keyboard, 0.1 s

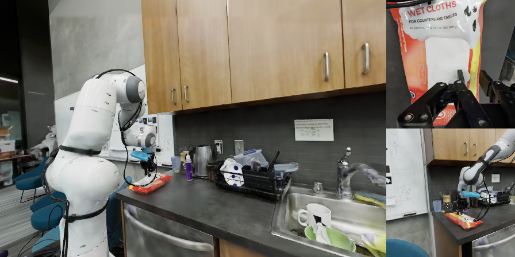R -329 312 1045, -15 98 15, -86 -21 47, 31. Camera 524, 0 2 100, 100 6 0

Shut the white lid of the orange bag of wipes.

> x1
